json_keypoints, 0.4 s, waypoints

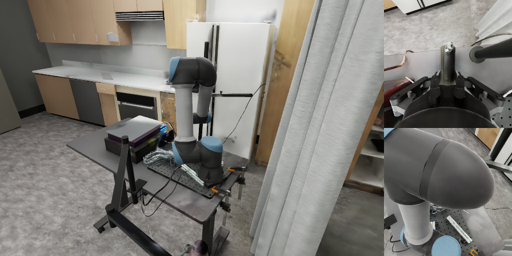R 431 -92 19, 6 -17 -98, -96 -30 0, 37. Camera -732 590 785, 76 -48 -44, -54 -84 0
{"arm": {"points": [424.6, -71.7, 137.6, 458.5, -83.3, 19.6, 404.2, -100.1, 19.3]}}

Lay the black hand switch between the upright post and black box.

{"arm": {"points": [424.3, -71.4, 136.3, 443.0, -87.3, 18.1, 418.6, -94.9, 18.1]}}
